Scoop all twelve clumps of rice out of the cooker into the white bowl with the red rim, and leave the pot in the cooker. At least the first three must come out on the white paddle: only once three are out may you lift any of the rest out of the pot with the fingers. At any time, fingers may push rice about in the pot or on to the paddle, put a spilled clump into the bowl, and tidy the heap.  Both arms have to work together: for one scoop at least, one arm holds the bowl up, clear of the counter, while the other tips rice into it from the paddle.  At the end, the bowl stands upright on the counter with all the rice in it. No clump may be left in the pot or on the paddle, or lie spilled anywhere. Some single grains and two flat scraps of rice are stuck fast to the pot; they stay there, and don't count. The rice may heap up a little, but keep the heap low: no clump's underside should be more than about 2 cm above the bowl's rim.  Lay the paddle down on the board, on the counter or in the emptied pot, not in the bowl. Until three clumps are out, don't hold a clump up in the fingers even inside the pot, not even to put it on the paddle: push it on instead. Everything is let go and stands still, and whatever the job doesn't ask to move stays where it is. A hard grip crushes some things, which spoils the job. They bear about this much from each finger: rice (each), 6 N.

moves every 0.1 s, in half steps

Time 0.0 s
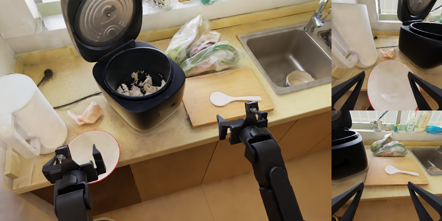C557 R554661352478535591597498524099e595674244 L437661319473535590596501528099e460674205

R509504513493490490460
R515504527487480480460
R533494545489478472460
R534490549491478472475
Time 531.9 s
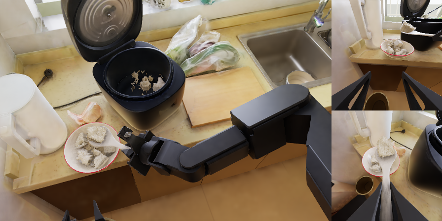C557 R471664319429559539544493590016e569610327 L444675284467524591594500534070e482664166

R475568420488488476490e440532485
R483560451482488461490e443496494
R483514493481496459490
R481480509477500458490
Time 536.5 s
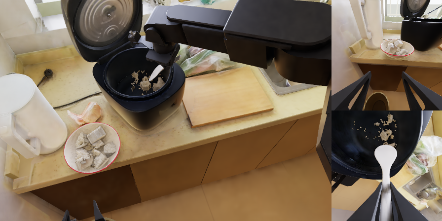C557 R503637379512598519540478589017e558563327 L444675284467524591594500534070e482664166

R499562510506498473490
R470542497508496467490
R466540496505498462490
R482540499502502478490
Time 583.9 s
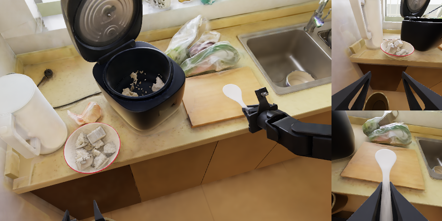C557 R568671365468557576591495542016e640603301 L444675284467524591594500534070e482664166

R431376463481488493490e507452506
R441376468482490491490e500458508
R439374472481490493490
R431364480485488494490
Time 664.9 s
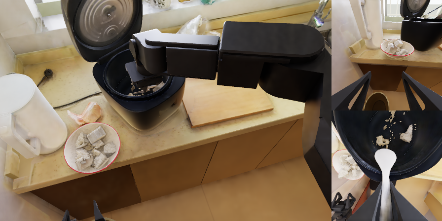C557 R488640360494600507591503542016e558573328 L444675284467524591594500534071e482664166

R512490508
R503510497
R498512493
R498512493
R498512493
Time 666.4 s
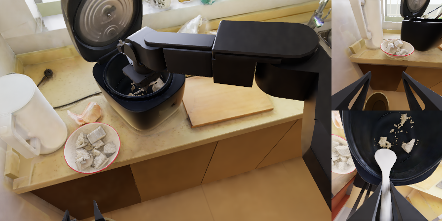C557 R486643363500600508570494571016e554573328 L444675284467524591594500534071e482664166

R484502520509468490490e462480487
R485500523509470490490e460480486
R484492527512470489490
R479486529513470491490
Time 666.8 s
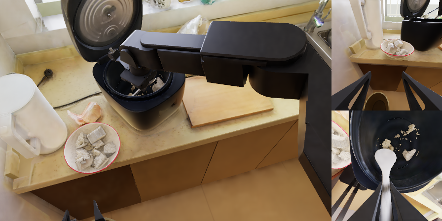C557 R484647365503599511551489585016e548572326 L444675284467524591594500534071e482664166

R481488530513470491490
R481492530513470491490
R480496527513470491490
R479500523513470491490
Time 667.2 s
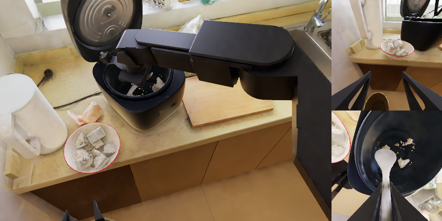C557 R481647370505598519529481594016e543572324 L444675284467524591594500534071e482664166

R479502521511470491490
R479512523513464491490
R478524527515458492490
R487520515508476494490
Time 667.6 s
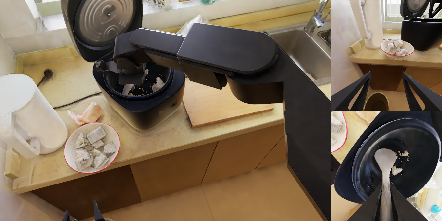C557 R478650374503596527502473596016e537574322 L444675284467524591594500534071e482664166

R494508507505496497490e490514497
R494496505e500506500
R492498498
hold
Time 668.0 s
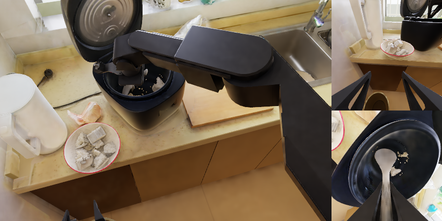C557 R477650374503596529500471596016e536575322 L444675284467524591594500534071e482664166

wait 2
R498504501
R495510503501498498490
R494512500
R490514497501496498490
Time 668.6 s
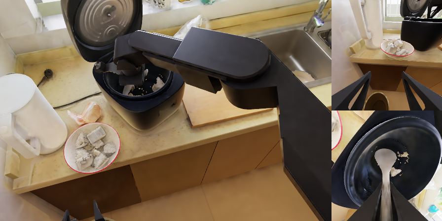C557 R477651375503596528500471596016e535577322 L444675284467524591594500534071e482664166

R492516498501494498490
R496514501e494520498
R496514499e501520502
R492516493496498505490
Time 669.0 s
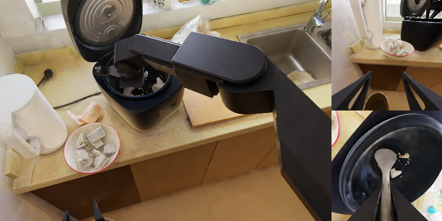C557 R477654375503596529498471596016e535580322 L444675284467524591594500534071e482664166

R497514497
R502512501501498502490
R502514501
R506516502
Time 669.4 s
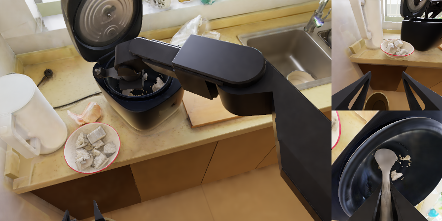C557 R476656375501596529498471596016e535581322 L444675284467524591594500534071e482664166

R508512500
R506506502
R505500504
R505500504
R505500504
R506500502
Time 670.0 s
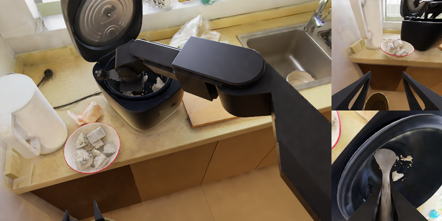C557 R476658375501596529498471596016e535582322 L444675284467524591594500534071e482664166

R505500504
R505500504
hold
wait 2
R504500501
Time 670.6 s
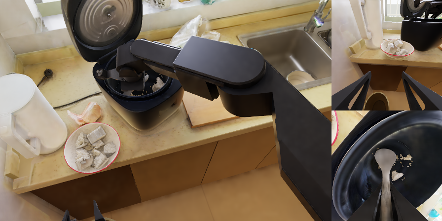C557 R477658375501596529498471596016e535582322 L444675284467524591594500534071e482664166

R506502502499500498490
R509502505
R510502507
R514502508
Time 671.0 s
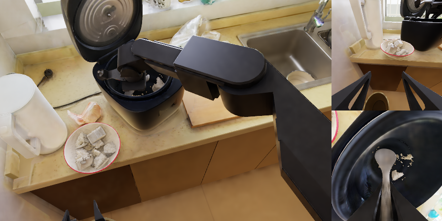C557 R478658375502596528497472596016e536582322 L444675284467524591594500534071e482664166

R518502509499502502490
R518502509499502504490
R513500506498500501490
R507496504
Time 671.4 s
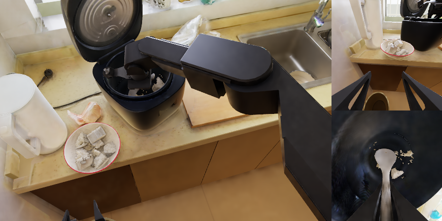C557 R481659377501596527498473596016e539582323 L444675284467524591594500534071e482664166

R507496506
R510496509498500501490
R512496510
R513494514e517506507
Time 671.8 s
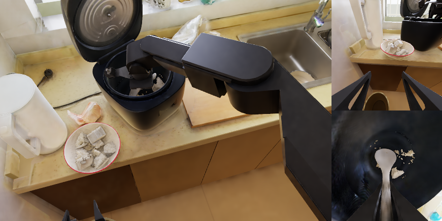C557 R482659377501597526496474596016e539582324 L444675284467524591594500534071e482664166

R513496512499502504490e521506508
R508500507496504507490
R508504502
R499504498
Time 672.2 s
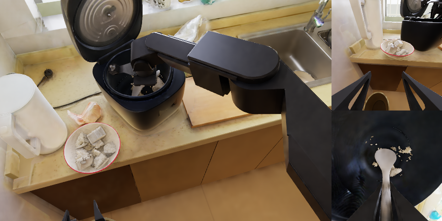C557 R485658380500596527497473596016e542582325 L444675284467524591594500534071e482664166

R497502495
R497502497
R497502497
R497502497
R497502497
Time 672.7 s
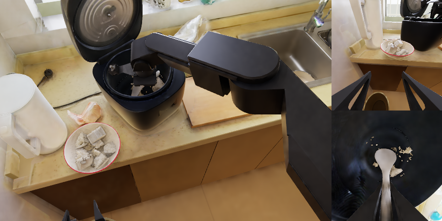C557 R485658380500596527497473596016e542582325 L444675284467524591594500534071e482664166

hold
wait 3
R496490499
R494482498
R495466494500510506490
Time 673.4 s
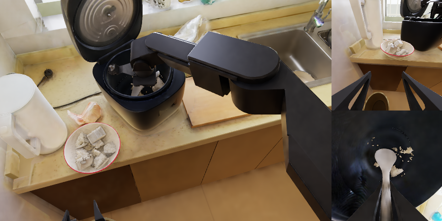C557 R485658379500597525500475597016e543582325 L444675284467524591594500534071e482664166

R499452489499522510490
R509440476492538512490
R513428468490554514490
R509432455490560514490
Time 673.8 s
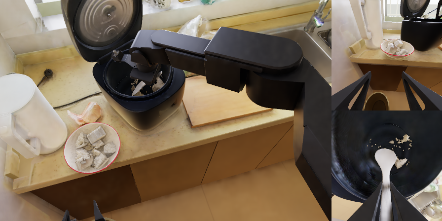C557 R488650374501598518539483591016e552580328 L444675284467524591594500534071e482664166

R506438443488562511490
R501440434487562509490
R499436433490564507490
R497450462496534505490
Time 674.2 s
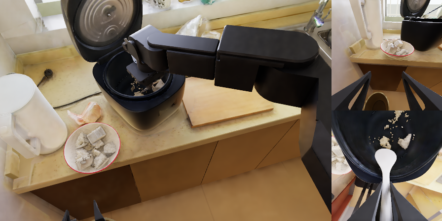C557 R489642362502600507577494563016e558577329 L444675284467524591594500534071e482664166

R495468488e505472497
R503482505e502478499
R507482510507500498490
R505484510506500500490
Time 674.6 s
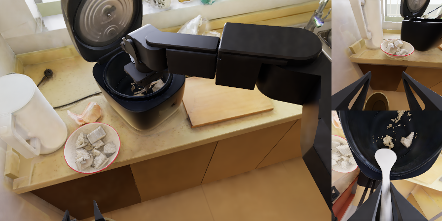C557 R489640360501600505578496563016e558575329 L444675284467524591594500534071e482664166

R505486510
R504488509
R501492504
hold
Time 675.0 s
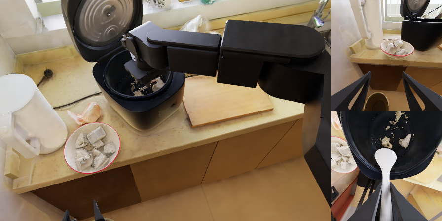C557 R489639361501600507578495563016e559574329 L444675284467524591594500534071e482664167

hold
hold
R518462501508494507490 L503462524492506498500
R537424502519488514490 L507426548485512496500
R565408506524488517490 L504372572496518501500
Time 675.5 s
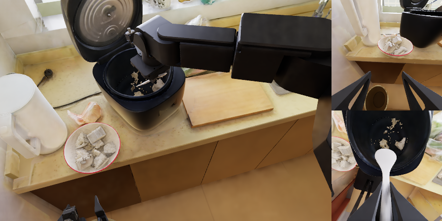C557 R493633362497599513576493565016e565571329 L445673287471537588595500532071e480666170

R573418500522488519490e615442492 L504368572498518501500
R569456491513488512490e599460487 L504398566497514503500
R569476491511490505490 L506420564499510504500
R562490495508492507490 L507438560496510501500
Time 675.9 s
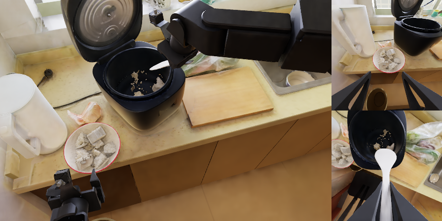C557 R507620364486595526573492568016e586562327 L445655300479543588597500523071e468673191

R566500502508494507490 L506448564496508499500
R565500513512496510490 L502454571498506501500
R565506513509498511490 L504468572496506501500
R563520514509498511490 L504476572494504500500
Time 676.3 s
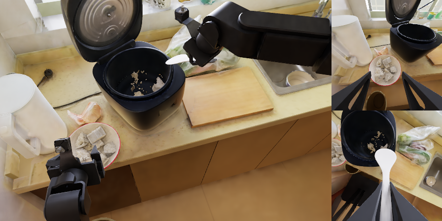C557 R522619367478591535572491569016e603564324 L447645314484546587598501518071e461674213

R559532519509498511490 L506478573492504500500
R554544516506500508490 L509478571494504498500
R535536508 L509488548
R524528505501500504490 L510496538495504496500
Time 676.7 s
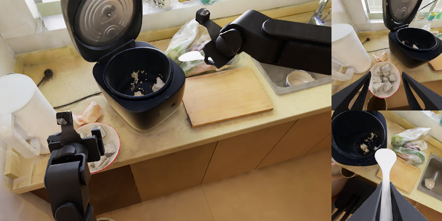C557 R531623371473587541572490569016e613568320 L447640325485549586599501517071e458672227

R519526506503498505490 L508496536495504496500e488488542
R531532507501500504490 L507486542499502498500
R527526506 L507490533496502499500
R520522504501500502490 L505498524
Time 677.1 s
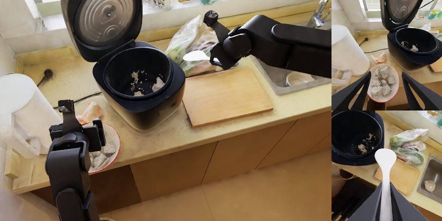C557 R535625373470585544572490569016e618570319 L447639330486551585599501516071e456670234

R512520503e514526496 L508498523
R515524500498500501490 L509498519498502499500e490492520
R510522501499500504490 L511498520e488490519
R513516504 L507496521498504501500
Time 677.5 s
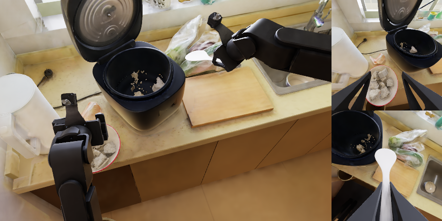C557 R537627374469584545572490569016e620573318 L448638333487552585599500516071e455669237

R513516504499502502490 L499496518
R508516502 L497500512
R502514499 L499502504
R500512500 L498504501
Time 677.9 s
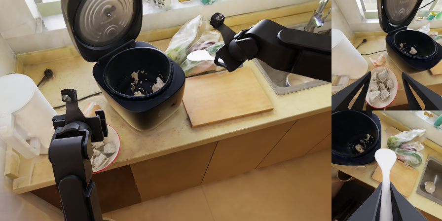C557 R539627375469583546572490568016e621573317 L448637335487552585599500515071e454669239

R501512498 L498504501
R502512501 L499504502
R501512498 L498504501
R502510501 L498502501
hold
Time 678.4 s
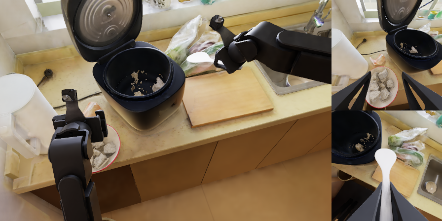C557 R539629374468584545572491569016e621574317 L448637335487552584599500515071e454668239

hold
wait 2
L509500511499502498500e497494512
L536498542494510492500e489482538
L571498579489522488500e478462575
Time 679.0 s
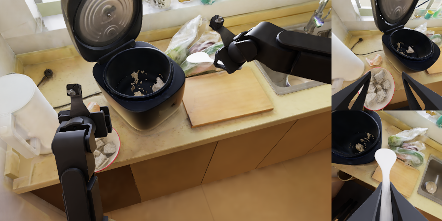C557 R538629374468584545572491569016e621574317 L453637341494555583599496509071e452665244

L596496607484528489500e470440604
L607506612475526493500e465420619
L606516610465522498500e466400625
L586522598460516507500e469384622
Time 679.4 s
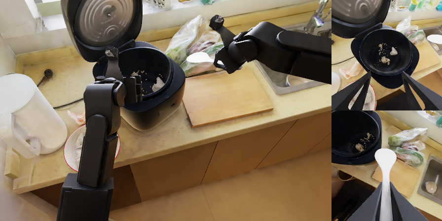C557 R538629374468584545572491569016e621574317 L475636362513568572599489493071e446649267

L548524585461506514500e473374609
L512524568461496518500e478378589
L481520553467488520500e484388568
L470512537477486516500e490412547
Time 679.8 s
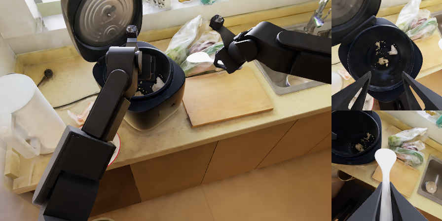C557 R539629374468584545572491569016e621574317 L480638373507583556600495495071e442627284

L471510521486488513500e495446526
L483508508493494504500e497480510
L496506501
hold
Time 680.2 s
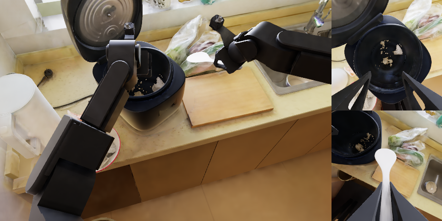C557 R539629374468584545572491569016e621574317 L476639376500586550600500500071e441621287

hold
hold
L504530507492502500500
L508560517483506501500
L506558516485502502500
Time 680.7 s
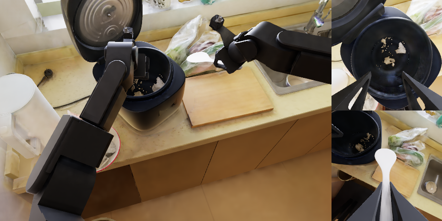C557 R539629374468584545572491569016e621574317 L474646378499590544600501499071e442620288

L523556515485504500500
L530560517484508499500e531476523
L523554513485504500500e527472522
L509552511490502505500
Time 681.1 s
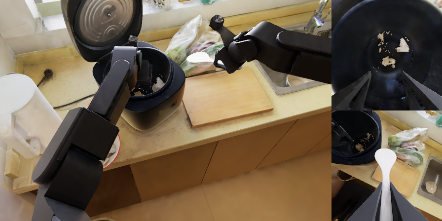C557 R539629374468584545572491569016e621574317 L475657380501593536600500497071e446617291

L516554511491504502500
L525558507490504499500
L526534503494504500500
L520524504
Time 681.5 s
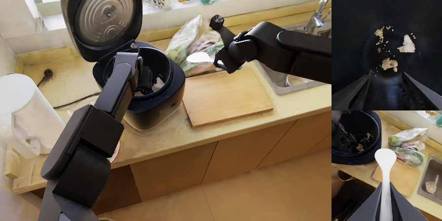C557 R539629374468584545572491569016e621574317 L475665382501595532600501495071e449617292

L520524504498504499500
L522526502e520490510
L525524501e520490510
L518514503
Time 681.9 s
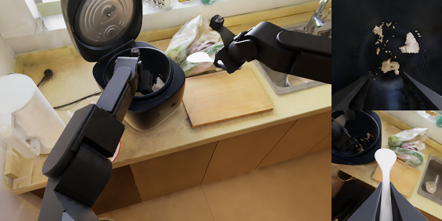C557 R539629374468584545572491569016e621574317 L475670382501595531600500495071e451616293

L522512504498502499500
L526512503
L526512503
L524510503
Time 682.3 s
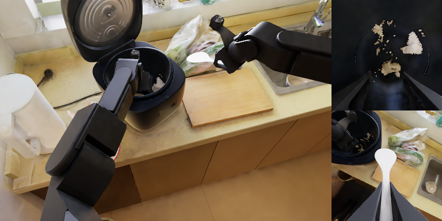C557 R539629374468584545572491569016e621574317 L475673382501595530600500496071e452615293

L524508503
L527502501
L529500500
L529498502
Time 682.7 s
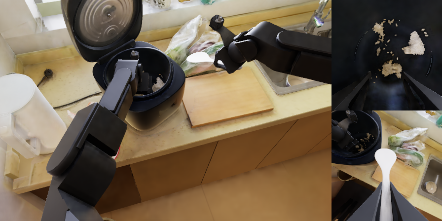C557 R539629374468584545572491569016e621574317 L474674382501596529600500496071e453615294

L529498502
L527498501
L521498500
L510498501
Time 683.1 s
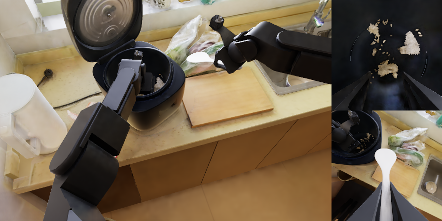C557 R539629374468584545572491569016e621574317 L477674382502596530600500495071e454615294

L504500501
L504500499
L504498499
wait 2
L504506501498502499500
L506510502
L504516501496498501500
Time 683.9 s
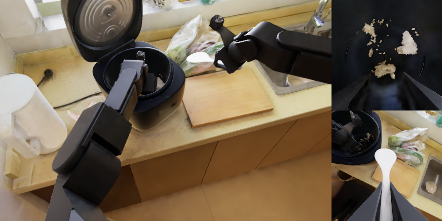C557 R539629374468584545572491569016e621574317 L479675383503596529600499493071e455615294

L496516501
L492512500
L490512499
L492516500
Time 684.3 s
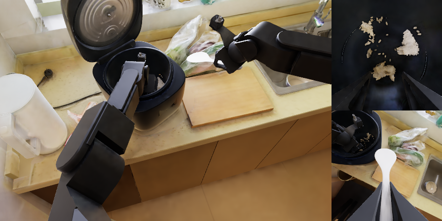C557 R539629374468584545572491569016e621574317 L479677383502596529600500493071e457615295

L492516498
L495518496
L494518498
L492516498
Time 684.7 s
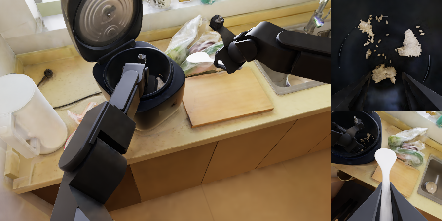C557 R539629374468584545572491569016e621574317 L480679383502596529600500493071e458615295

L493516496
L493516496
L492516498
L494516498e509492505
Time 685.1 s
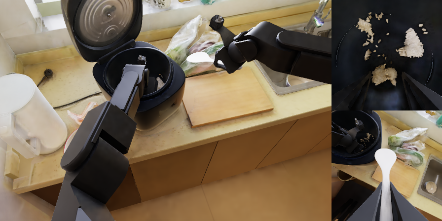C557 R539629374468584545572491569016e621574317 L480681383503596529600499493071e459615296

L493516496
L486512498
L490504499
L492502500
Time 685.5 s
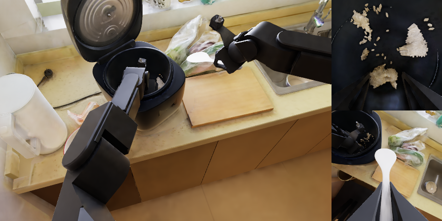C557 R539629374468584545572491569016e621574317 L480683383503596528600499493071e460615296

L494502500
L494500500
L492500500
L494500500
L496500501
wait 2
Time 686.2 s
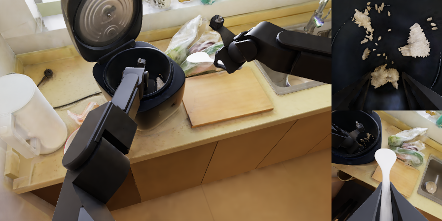C557 R539629374468584545572491569016e621574317 L479683382502596528600499494071e460615296

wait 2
L500500500500502500495
L500500500500502500495
L498500499499500502495
L498500499499500502495
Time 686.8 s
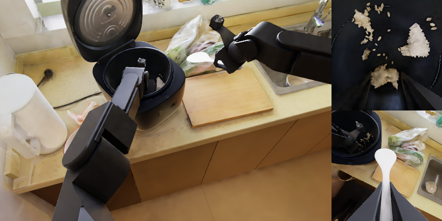C557 R539629374468584545572491569016e621574317 L479683382502596528600500494064e460615296

hold
hold
hold
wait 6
L500500500500500500505
